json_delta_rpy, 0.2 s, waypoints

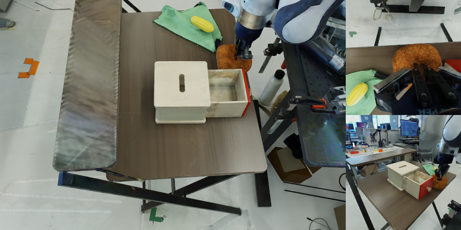R 496 -18 52, 1 -2 -100, -9 100 -2, 10. Camera 661 558 755, 3 -45 -89, -100 -8 0

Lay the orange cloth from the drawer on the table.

{"arm": {"position": {"x": 9.4, "y": 1.3, "z": -1.1}, "rotation": {"roll": 0.8, "pitch": -2.0, "yaw": 0.5}, "grip": 0.00}}
